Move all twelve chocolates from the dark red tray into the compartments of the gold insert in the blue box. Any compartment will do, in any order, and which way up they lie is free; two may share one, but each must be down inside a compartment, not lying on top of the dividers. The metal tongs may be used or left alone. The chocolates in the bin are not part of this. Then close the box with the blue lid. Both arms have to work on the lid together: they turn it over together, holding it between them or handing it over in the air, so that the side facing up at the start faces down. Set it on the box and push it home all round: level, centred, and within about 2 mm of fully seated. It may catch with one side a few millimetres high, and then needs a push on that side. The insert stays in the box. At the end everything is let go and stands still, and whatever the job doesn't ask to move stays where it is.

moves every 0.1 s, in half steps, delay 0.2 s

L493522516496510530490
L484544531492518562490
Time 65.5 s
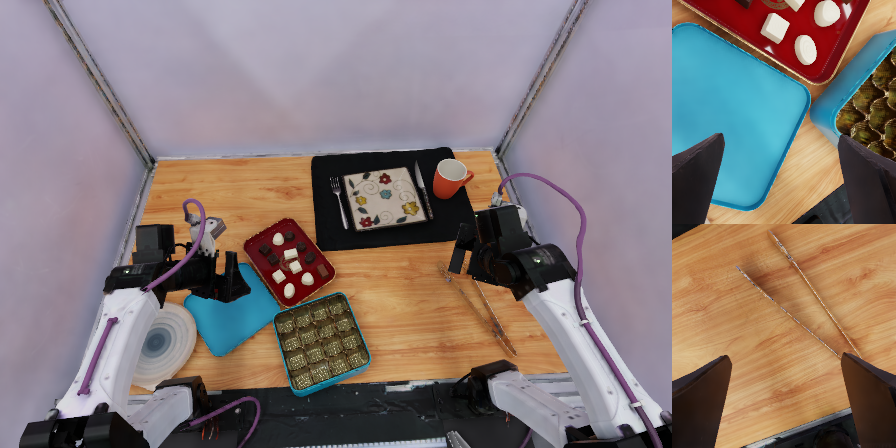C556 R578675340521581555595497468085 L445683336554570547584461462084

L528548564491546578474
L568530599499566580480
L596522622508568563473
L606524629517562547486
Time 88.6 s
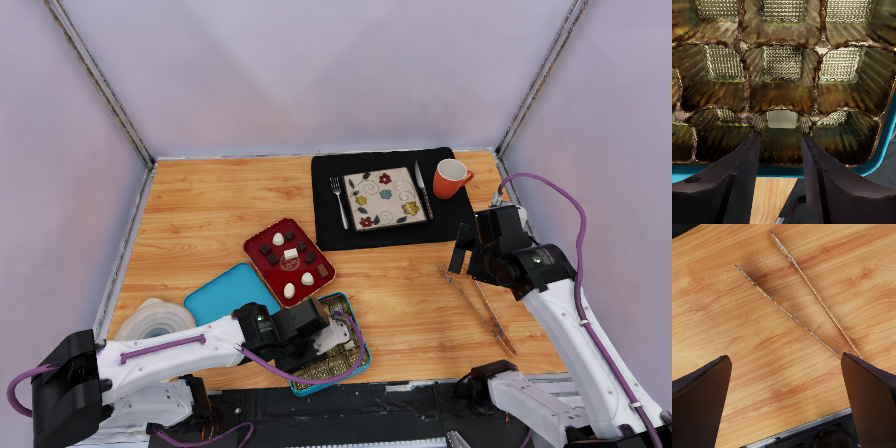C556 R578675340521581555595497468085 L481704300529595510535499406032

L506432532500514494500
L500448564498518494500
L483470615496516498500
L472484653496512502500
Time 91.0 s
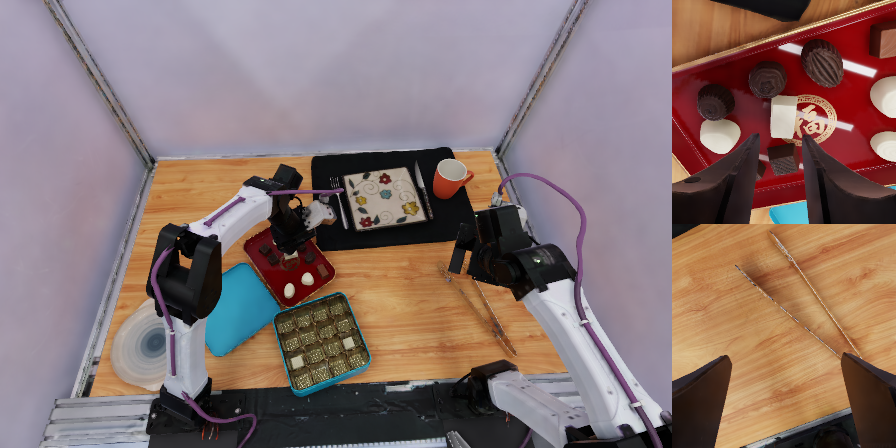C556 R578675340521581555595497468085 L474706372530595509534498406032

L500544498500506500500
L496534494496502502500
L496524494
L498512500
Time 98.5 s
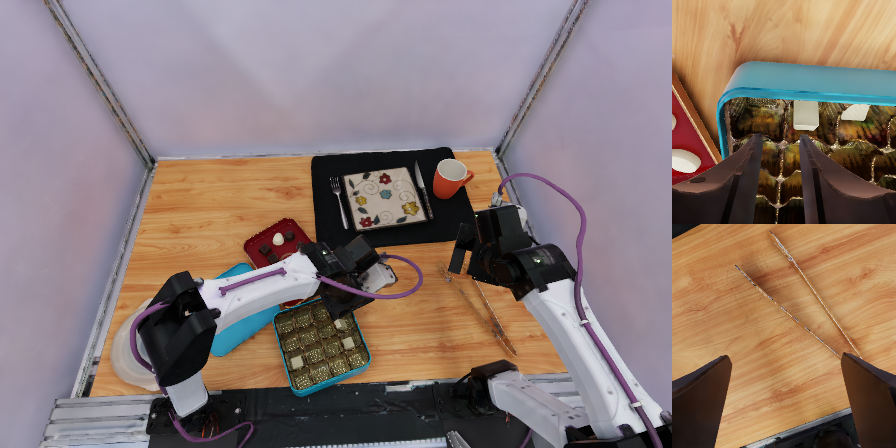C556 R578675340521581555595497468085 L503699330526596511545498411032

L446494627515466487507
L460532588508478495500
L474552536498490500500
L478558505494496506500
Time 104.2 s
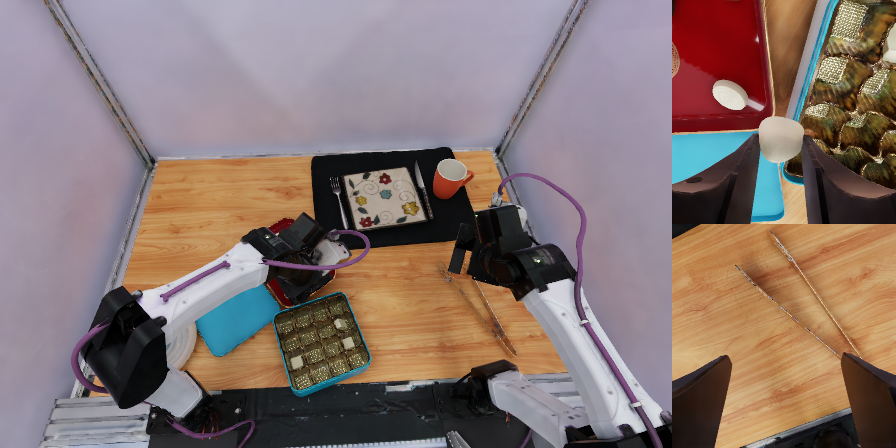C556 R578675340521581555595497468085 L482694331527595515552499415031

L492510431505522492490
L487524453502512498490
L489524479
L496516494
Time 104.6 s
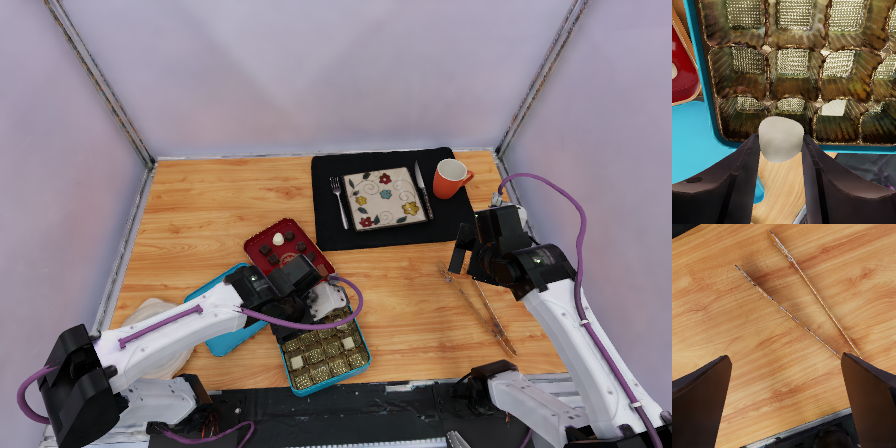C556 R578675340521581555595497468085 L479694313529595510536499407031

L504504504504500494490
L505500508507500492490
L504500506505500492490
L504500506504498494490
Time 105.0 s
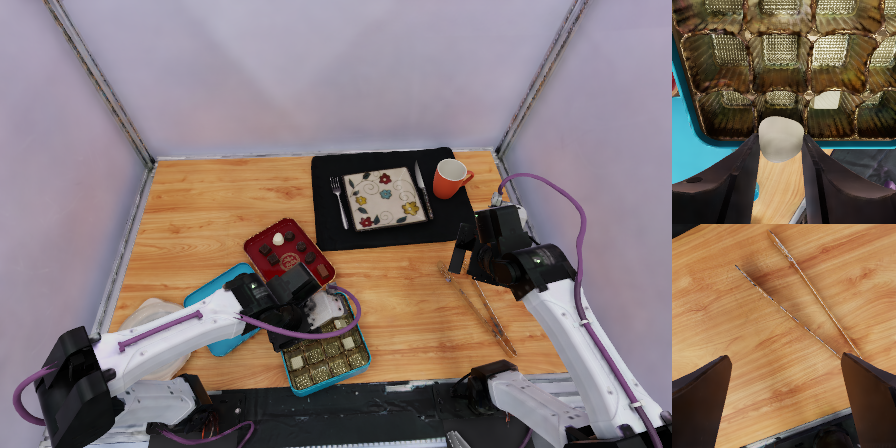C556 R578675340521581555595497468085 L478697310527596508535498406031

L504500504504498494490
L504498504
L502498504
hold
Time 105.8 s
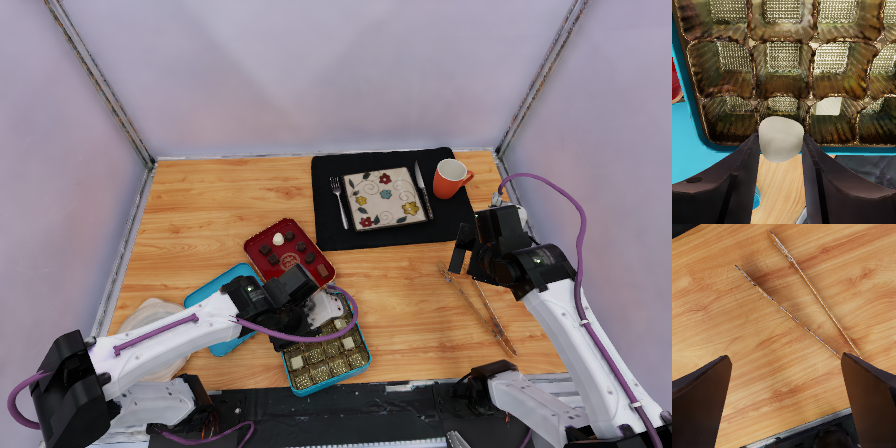C556 R578675340521581555595497468085 L479697311530595510535499406031

L507516509504500496490
L504528504502500498490
L498532500500500500490
L496526498
L496520498498500502490
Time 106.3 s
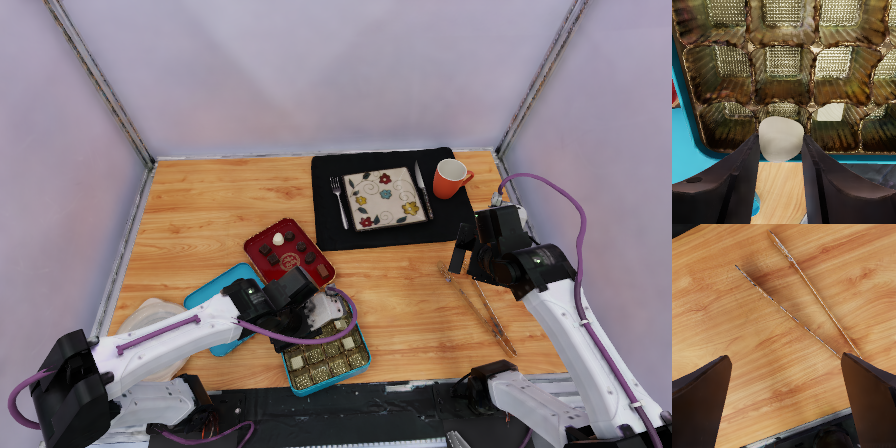C556 R578675340521581555595497468085 L479699311531594511535499406031

L500512500
L502506502
L500506502498500502514
L498506500498500502506
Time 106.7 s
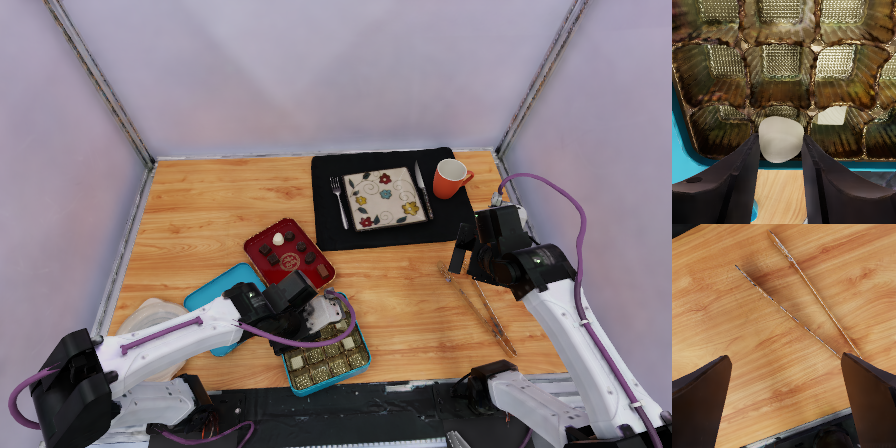C556 R578675340521581555595497468085 L478702310531595511535499406031

L498506500
L498506500
L498506500
L500506500
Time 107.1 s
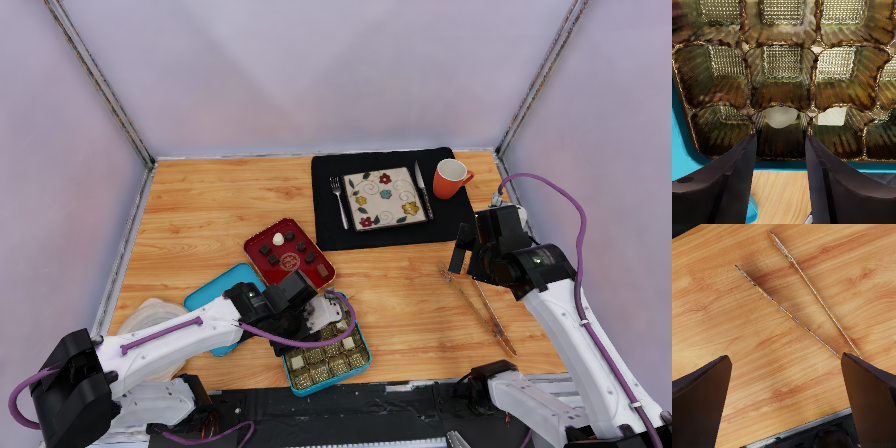C556 R578675340521581555595497468085 L478702310531594511535499406037

hold
L500486498
L500472498
L500450500500498500500
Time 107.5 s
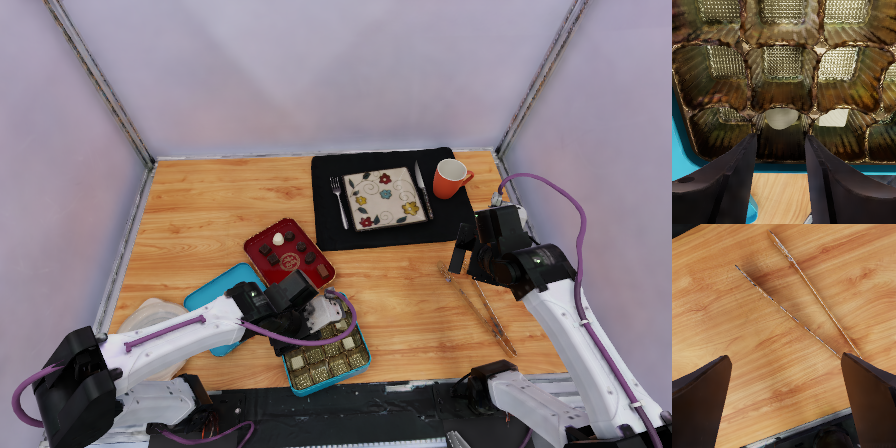C556 R578675340521581555595497468085 L478703311530595510535499406037

L504426504502496500500
L504430534506470496500
L494448556508442499500
L476472585504406502500
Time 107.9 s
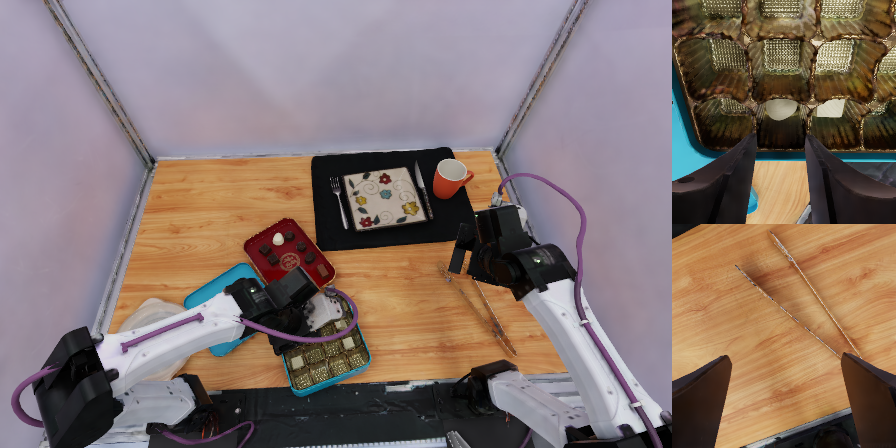C556 R578675340521581555595497468085 L478699311529595510536498407036

L469480608504382504500
L476482629504374500500
L483478635508374497500
L499482638513388491500
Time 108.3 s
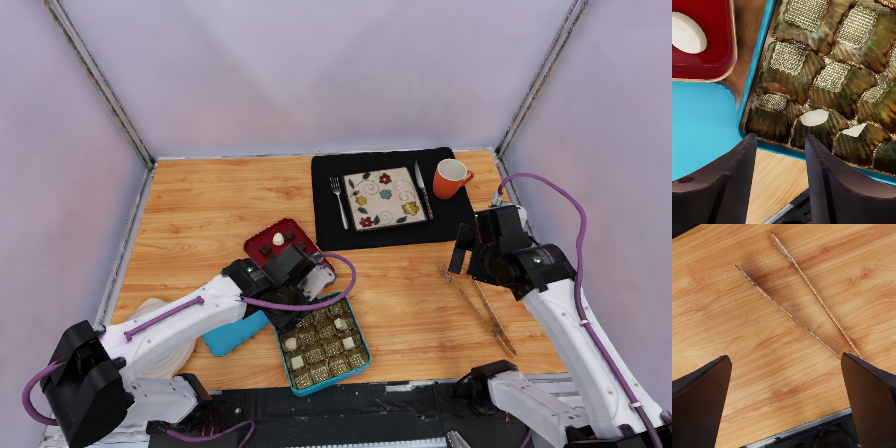C556 R578675340521581555595497468085 L475696323522595520570499428036

L513488639517400487500
L511516607515424491500
L505538572510444495500
L496542534504466500500
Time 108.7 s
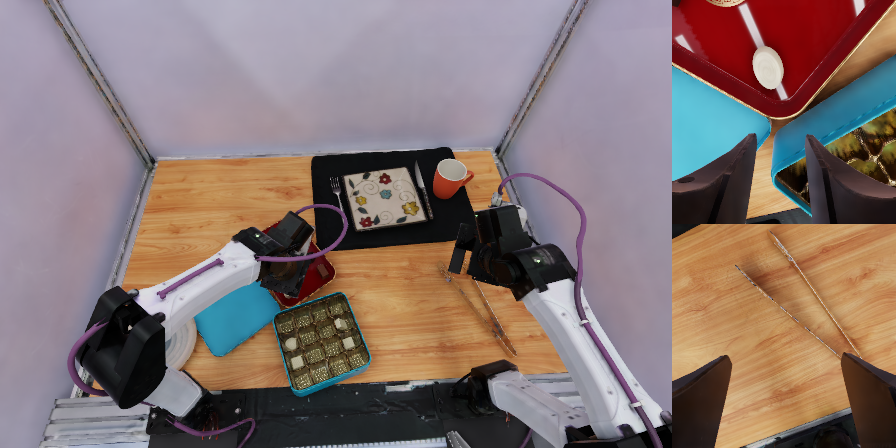C556 R578675340521581555595497468085 L473698341510595529596499473036

L489538511502478504500
L486526503502486506500
L488514503502490506500
L491502507504492504500
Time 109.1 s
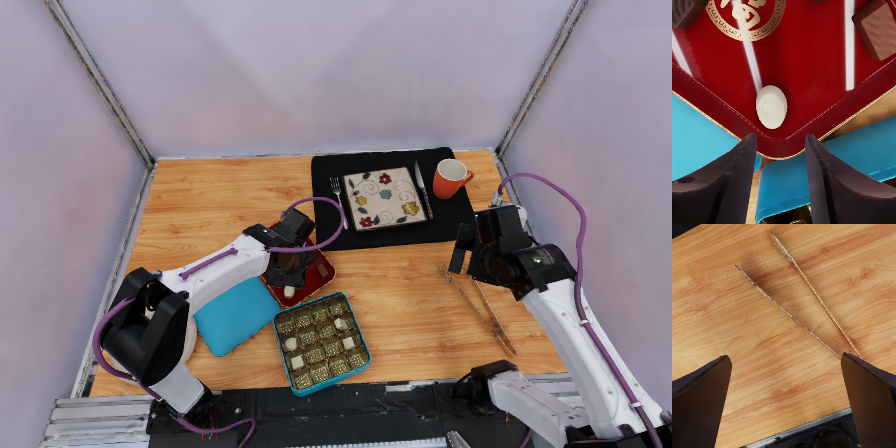C556 R578675340521581555595497468085 L473704345506595530599498488036

L491500509506494504500
L491498507506494504500
L491498507504494504500
L492498505504496504500
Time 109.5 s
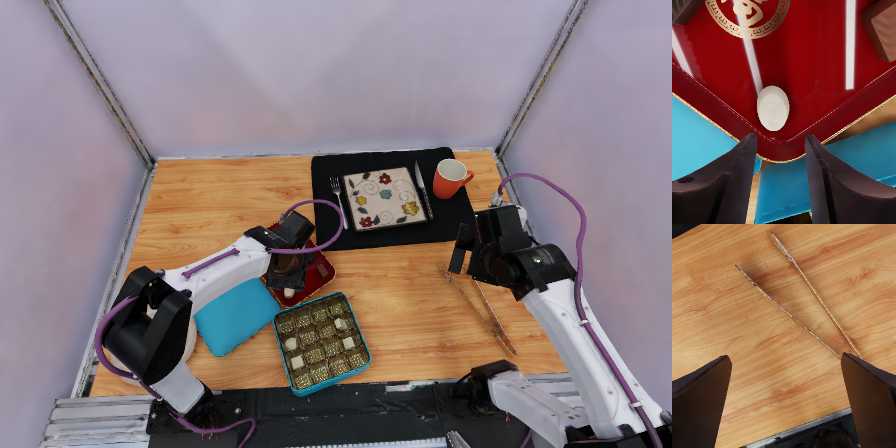C556 R578675340521581555595497468085 L473706345505595530599498490036

L494498504
L496498502
hold
hold
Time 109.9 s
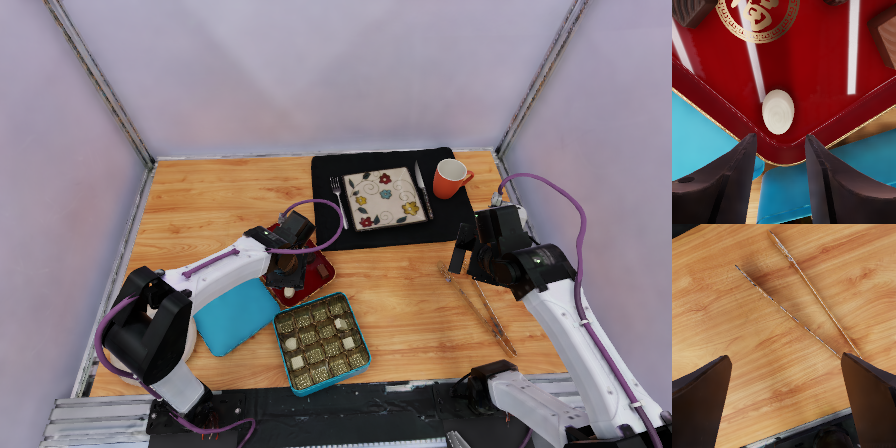C556 R578675340521581555595497468085 L472706346503595531600500492036

hold
hold
L505514508504500496500
L509528521506500494500
L503538514504500496500
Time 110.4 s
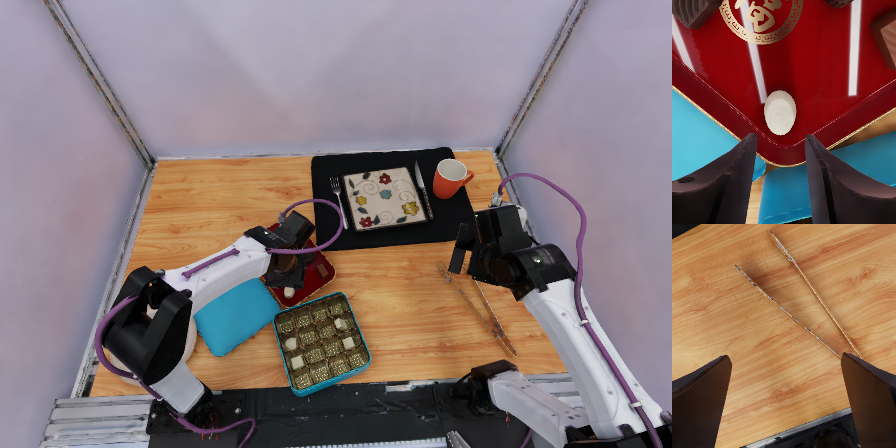C556 R578675340521581555595497468085 L472706346503595532600500492036

L500542506500500500500
L498534498
L500524496496502502500
L502514500
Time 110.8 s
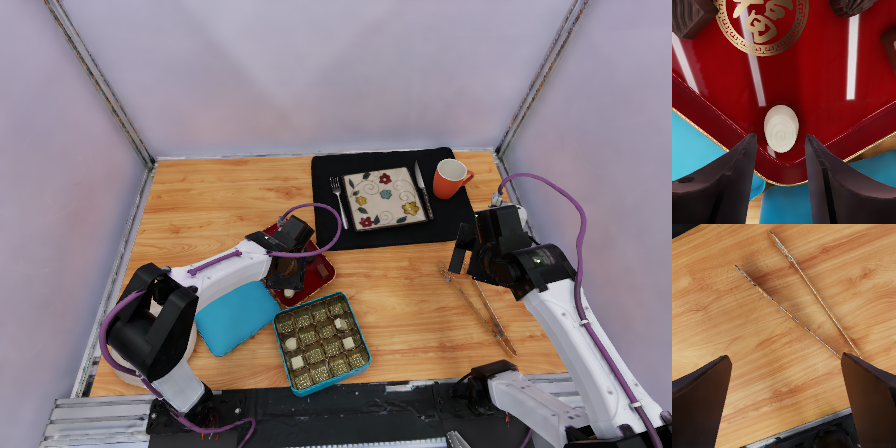C556 R578675340521581555595497468085 L471711347503594533600500493036

L504508502
L504504502
L504502502
L504502502
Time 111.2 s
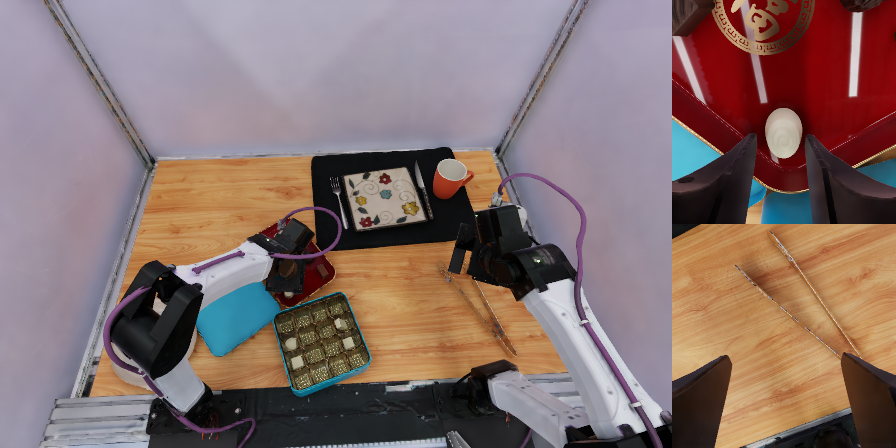C556 R578675340521581555595497468085 L471713346502595531600500493036

L504502502
L504502502
L504502502
L504500502
L504498502
L504498502
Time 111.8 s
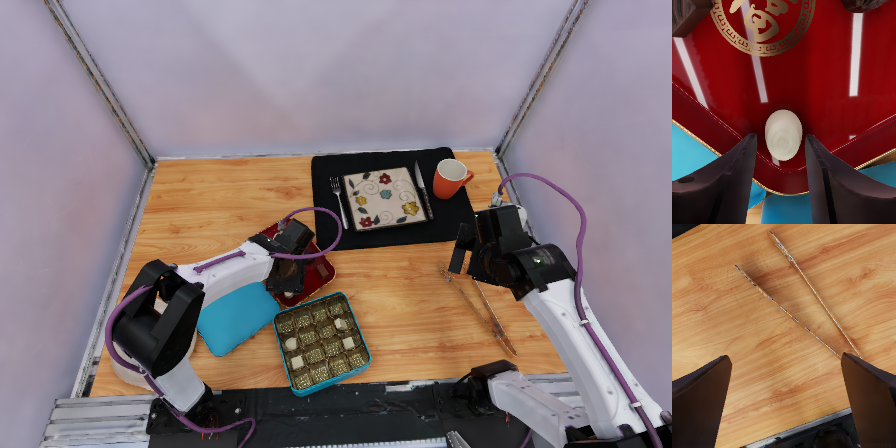C556 R578675340521581555595497468085 L471713346502595531600501493036

L504498502
L504498502
L504498500
L504498502
L502498502
L502498502
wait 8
L502498502502500500477
L500498502502500500477
L500498502502500500484
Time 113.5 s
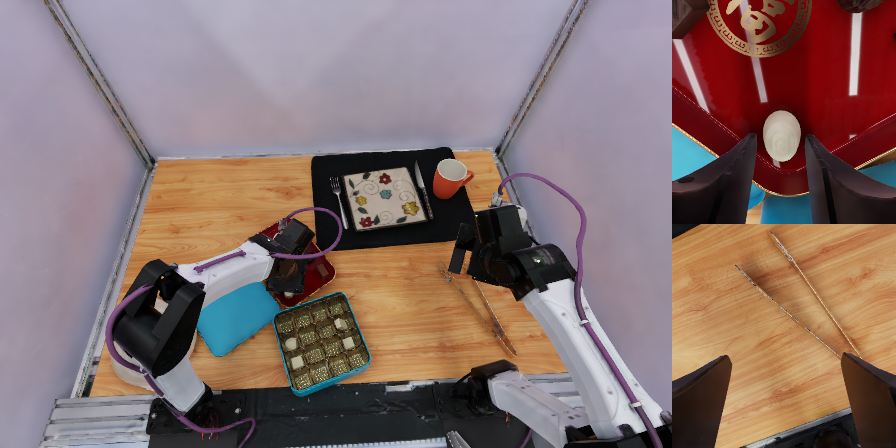C556 R578675340521581555595497468085 L471713346502595531600500492033

L500498500500500500489
L500498500500500500489
L500498500500500500489
L500472500
L500444500
L499402478500484502490
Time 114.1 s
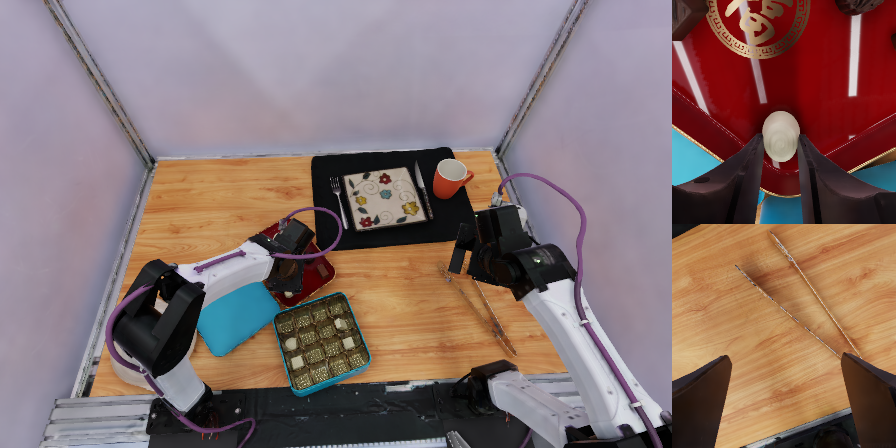C556 R578675340521581555595497468085 L471713347503595531600500492025

L497372452498466504490
L506392406498442506490
L521430369496426506490
L533480366494432504490
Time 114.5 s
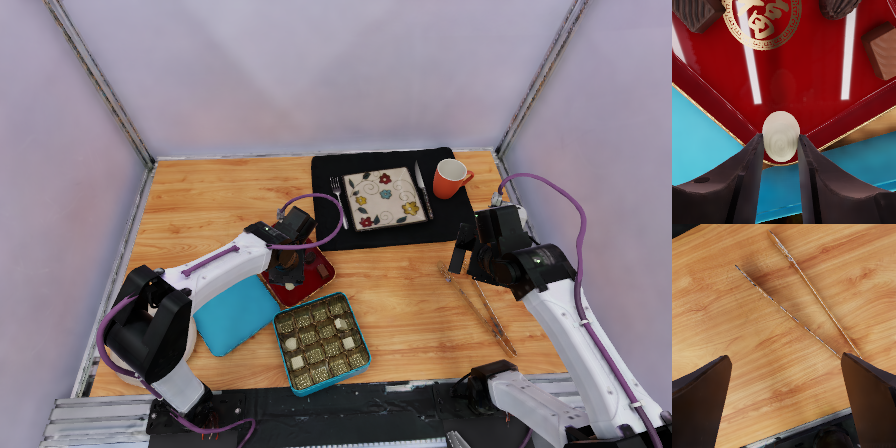C556 R578675340521581555595497468085 L473700347502594534600498499025

L535504386496440502490
L509520426498454504490
L485532449497466510490
L470532470497476512490
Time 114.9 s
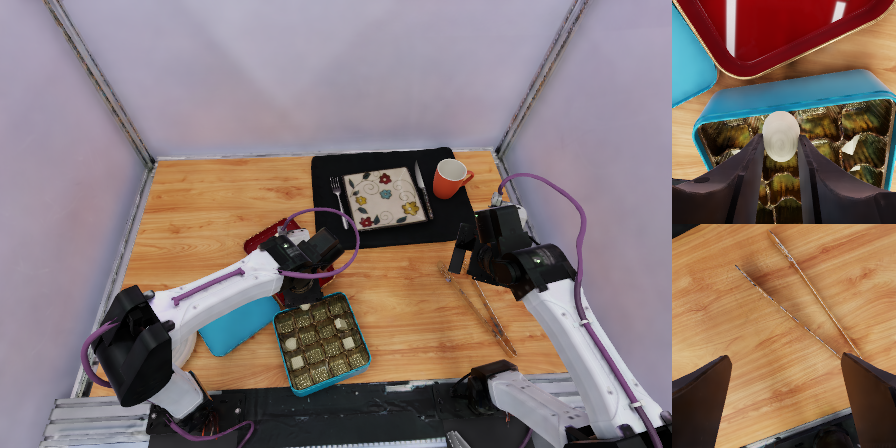C556 R578675340521581555595497468085 L483694330496595532597496522025

L465528476497484514490
L471520480497490512490
L473518480497494512490
L473518480497496512490
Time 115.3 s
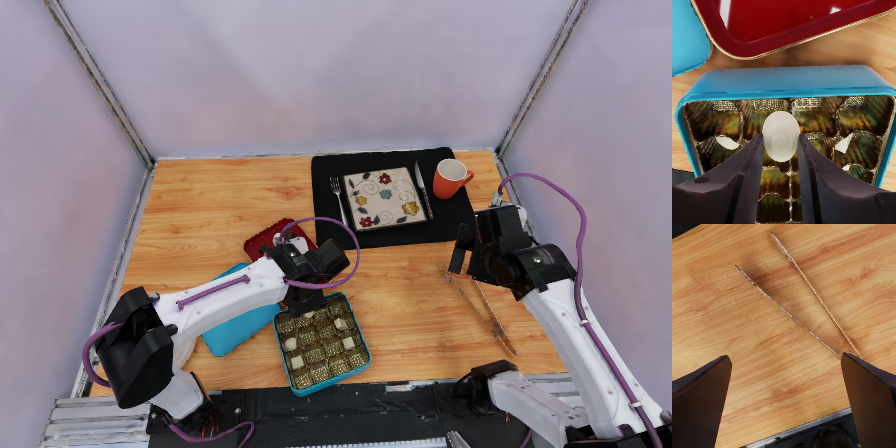C556 R578675340521581555595497468085 L484695327494595532594495533025

L473518480497498514490
L475514482497498512490
L483506489497498508490
L490502495
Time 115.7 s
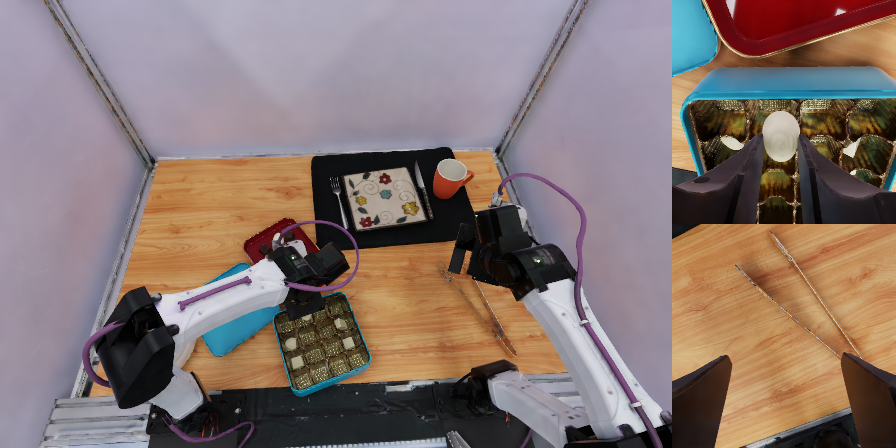C556 R578675340521581555595497468085 L482697326490595531594498534025

L496498498
L498498500
hold
hold
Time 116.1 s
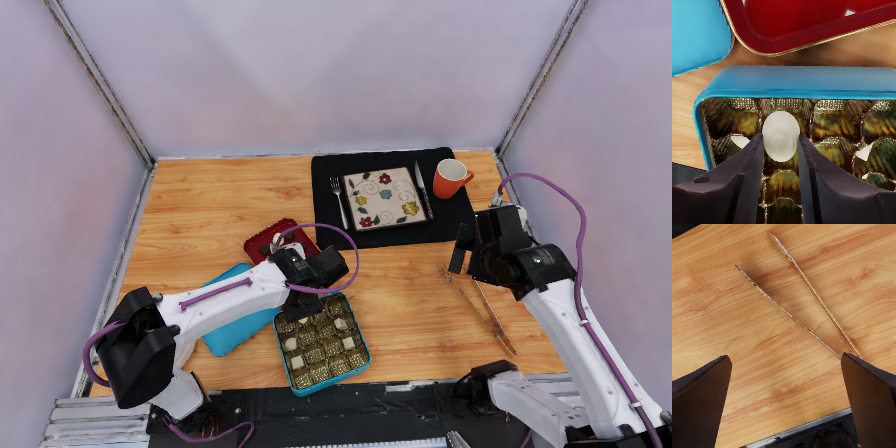C556 R578675340521581555595497468085 L480698325487594530594501535025

hold
L510510507502502496490
L519520513505502492490
L513530509504502494490
L510536507502502498490
L504532502
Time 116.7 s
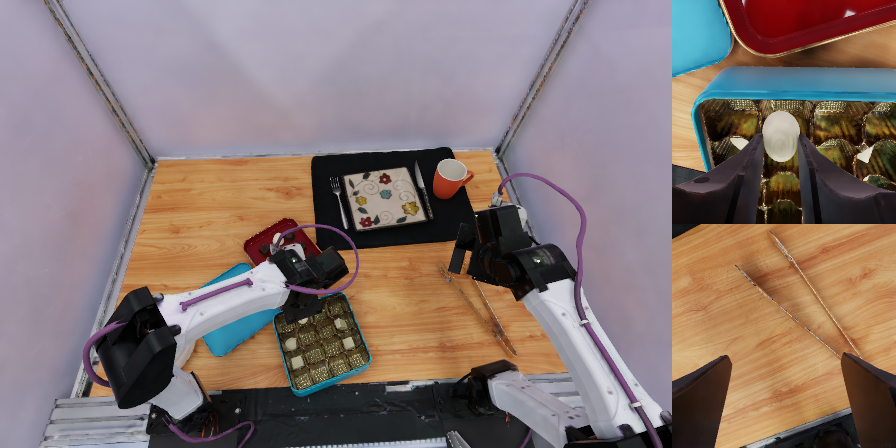C556 R578675340521581555595497468085 L480699325488594531594501535025

L506524502500502500490
L506518504
L508512505
L508512505500502500514
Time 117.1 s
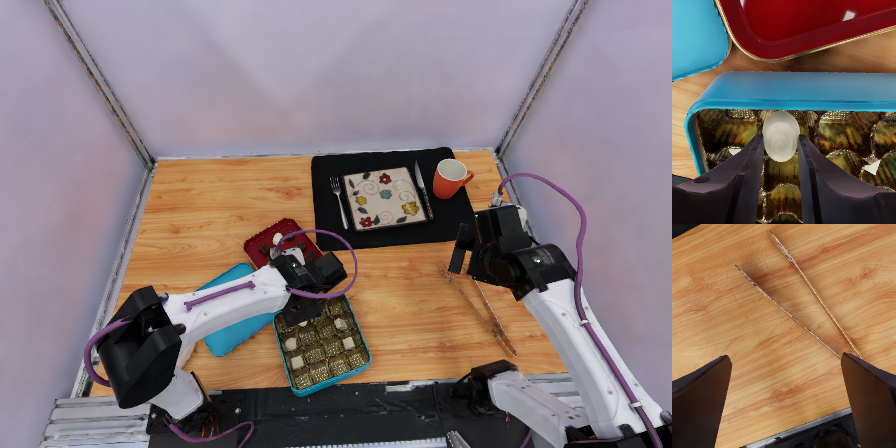C556 R578675340521581555595497468085 L480702324488594531594501535025

L506512504500502500506
L506512504
L504510502
L504504502
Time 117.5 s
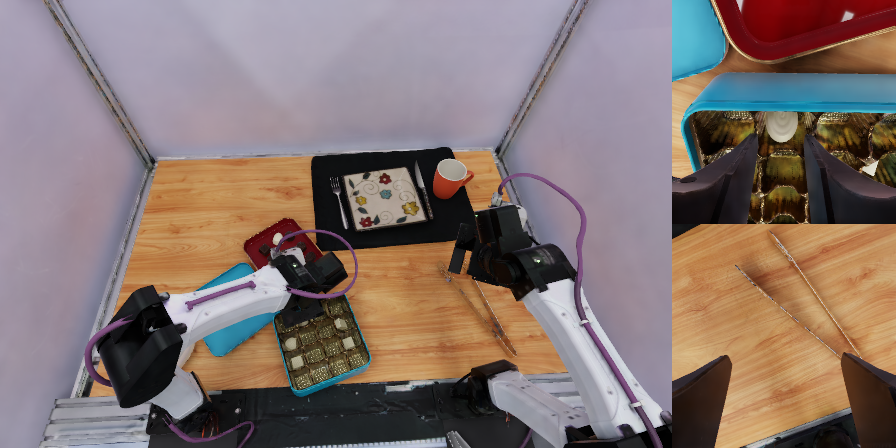C556 R578675340521581555595497468085 L480703325488594531594500535033

hold
hold
L500486500
L500472500
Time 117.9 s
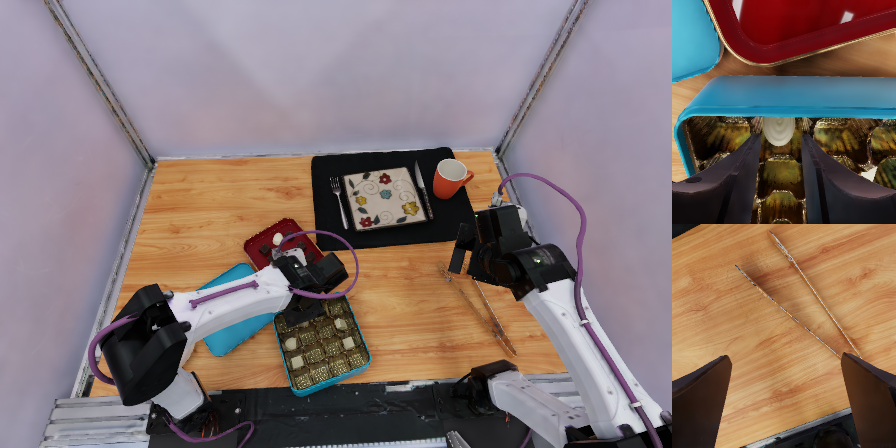C556 R578675340521581555595497468085 L481704325488594531594500535031

L502450500
L504428502500502500500
L496432532
L478448557
L444468597498492500500
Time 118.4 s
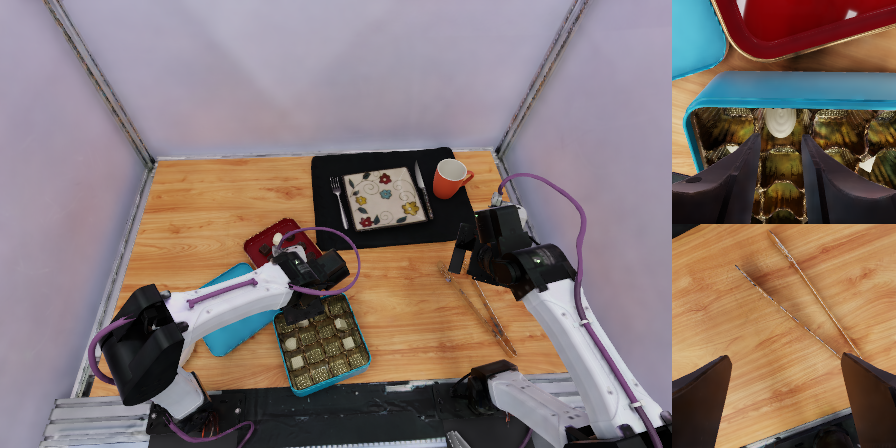C556 R578675340521581555595497468085 L481700325488594530594501534031

L421476629496484500500
L422478653498480498506
L428480658500482496506
L447486661509484491507
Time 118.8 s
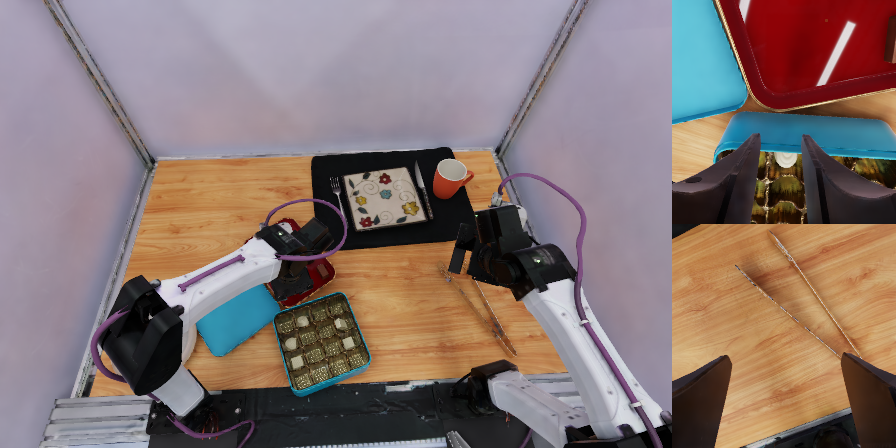C556 R578675340521581555595497468085 L470696343483594529590503543032

L459490666515486487500
L472516622511490489500
L481538581507494490500
L490546529498498494500
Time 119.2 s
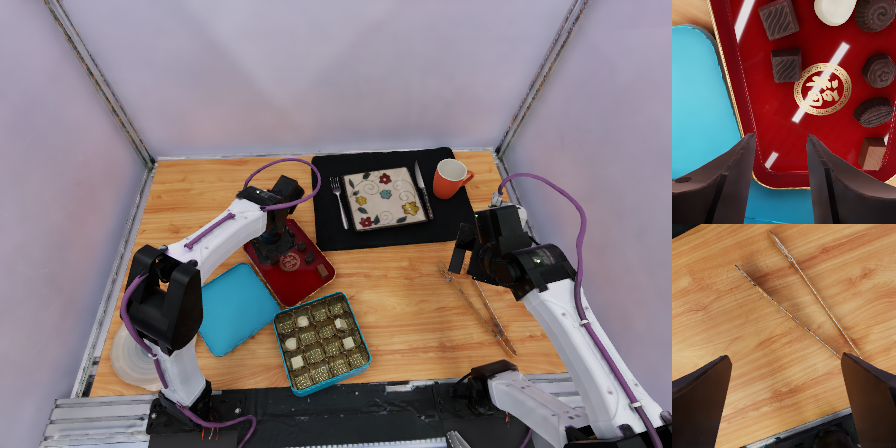C556 R578675340521581555595497468085 L460698364480594529585502552039

L498542504496500494500
L500528496496500494500
L502514498496500494500
L506502504500500494500
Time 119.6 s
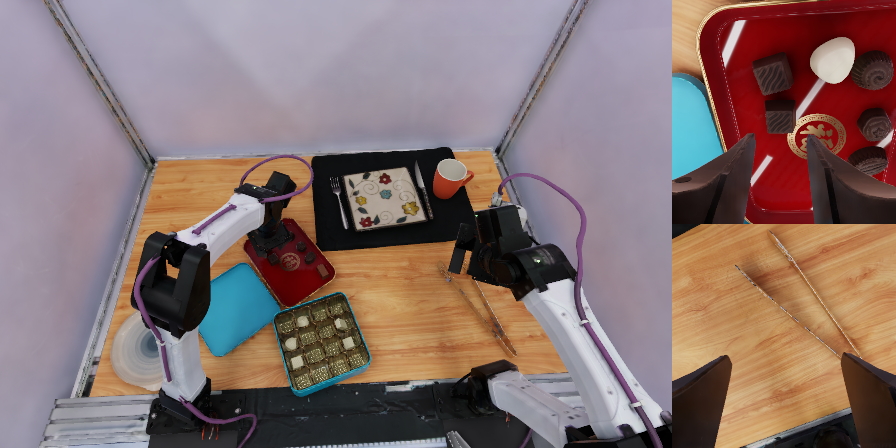C556 R578675340521581555595497468085 L457705369480594528584502554039

L506498506500500494500
L506498506500500494500
L504498506500498494500
L504498504
